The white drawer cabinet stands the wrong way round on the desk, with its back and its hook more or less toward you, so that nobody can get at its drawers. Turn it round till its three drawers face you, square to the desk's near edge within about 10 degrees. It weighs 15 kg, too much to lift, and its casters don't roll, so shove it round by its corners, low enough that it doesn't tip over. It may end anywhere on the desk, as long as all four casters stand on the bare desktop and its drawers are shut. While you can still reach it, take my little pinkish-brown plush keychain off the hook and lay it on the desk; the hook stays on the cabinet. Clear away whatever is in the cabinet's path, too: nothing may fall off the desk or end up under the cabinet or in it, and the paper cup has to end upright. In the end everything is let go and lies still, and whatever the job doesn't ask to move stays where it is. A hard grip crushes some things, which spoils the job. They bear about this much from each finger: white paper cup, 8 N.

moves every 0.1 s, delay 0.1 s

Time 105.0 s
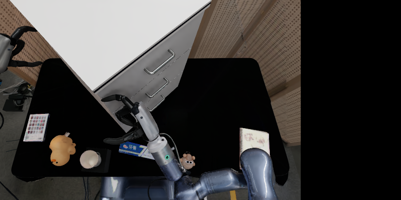C569 R475600274413458474495455589093e575618244 L408607335553562557514427567091e386584230

R494504497 L507500500
R494504497 L507500500
R494504497 L507500500
R494504497 L507500500
R494504497 L507500500
R494504497 L507500500
R494504497 L507500500
R494504497 L507500500
R494504497 L507500500
R494504497 L507500500
R494504497 L507500500
R492504497 L507500501
R490504497500499497500 L506500502
R488504498500499497500 L506500503499501500500
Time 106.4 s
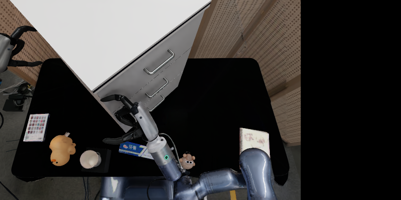C569 R474600274413458474496455589093e574619244 L408607336553562557514427567091e386584230

R487504498499499497500 L506499504
R485505499500500496500 L505499505
R484505499500500496500 L505499506499501500500
R483505499500500496500 L505499506
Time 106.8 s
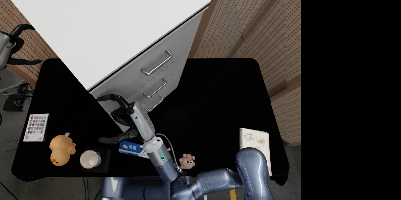C569 R472600274411461476497454589093e571619245 L407607337553563557513428568091e386584231

R484505499499501496500 L506499506
R484505500499501496500 L506499506499501500500
R484505500499500496500 L506500506
R484506500500500495500 L507499506499501500500
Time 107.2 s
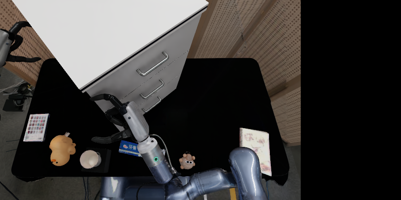C569 R467600274409464479498453588093e567621245 L405607340552564557512429569091e387585232

R485506501500500495500 L507500506
R485506501499500496500 L507499506499501500500
R485506501499500496500 L507500506
R485507502500501496500e486496506 L508499506499501500500
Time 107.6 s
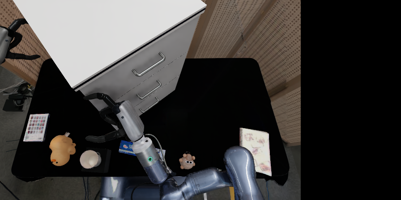C569 R463600275407468481498452588093e564621246 L404607342551564557510430570091e388585233

R485507502500501495500e486494507 L508499506499501500500
R486507502500501495500 L508499506498501500500
R486507503499500496500 L508499506
R486507503500500496500 L508499506499501500500
